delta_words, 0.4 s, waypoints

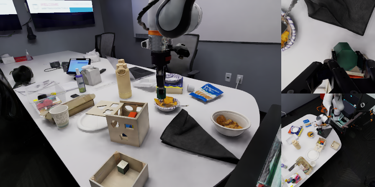R 67 274 612, 0 100 0, -19 0 -98, 37. Camera 483, -3 42 91, 100 8 0

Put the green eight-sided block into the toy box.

R left 163 up 4 near 15 cw 8 close 37
